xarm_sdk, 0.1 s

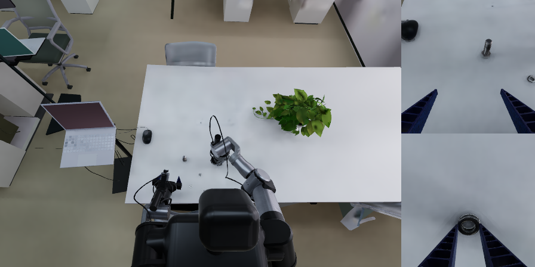R 441 -98 17, 4 2 -100, 40 -92 0, 35. L 335 218 106, 79 -12 -60, -17 -99 -2, 103. Camera 48 51 1256, 45 -2 -89, -2 -100 1
right.set_servo_cartesian([440.7, -97.9, 17.5, -179.9, -2.7, 23.8])
right.set_gripper_position(289)
left.set_servo_cartesian([335.0, 218.1, 106.5, -178.3, -53.3, -11.0])
left.set_gripper_position(850)

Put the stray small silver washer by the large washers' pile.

right.set_servo_cartesian([440.6, -97.8, 16.5, -179.9, -2.7, 23.8])
right.set_gripper_position(399)
